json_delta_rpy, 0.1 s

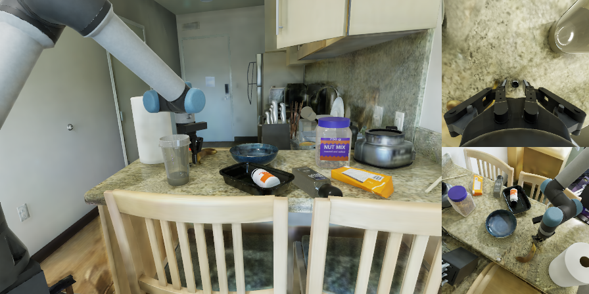R 656 10 26, 0 0 -100, -92 39 0, 36. Camera -104 -578 331, 84 48 -26, 49 -87 -6

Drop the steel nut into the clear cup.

{"arm": {"grip": 0.00}}
